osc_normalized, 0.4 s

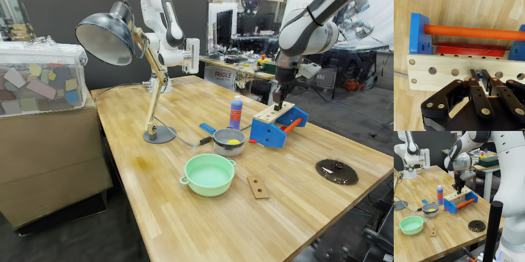R 617 -122 136, 0 0 -100, -20 98 0, 17. Camera 228 597 449, 69 -52 -50, -60 -80 0

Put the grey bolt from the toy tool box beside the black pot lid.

[-0.004, -0.004, 0.150, 0.000, 0.000, 0.000, 1.00]
